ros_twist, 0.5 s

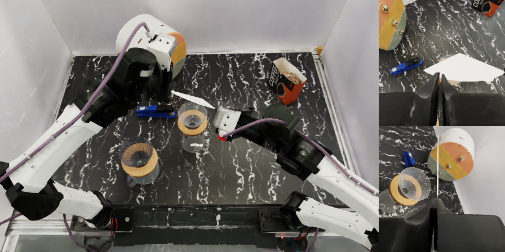R 219 -65 323, 57 81 -14, 65 -33 69, 0. L 273 59 376, 78 -44 -45, -47 -88 4, 0. Camera -210 -15 952, 52 4 -85, 1 -100 -4

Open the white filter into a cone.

right_twist: {linear: {x: 0.000, y: 0.000, z: 0.004}, angular: {x: 0.01, y: -0.01, z: 0.00}}
right_gripper: {position: 0.000}
left_twist: {linear: {x: 0.002, y: 0.012, z: -0.075}, angular: {x: -0.01, y: 0.06, z: 0.01}}
left_gripper: {position: 0.000}
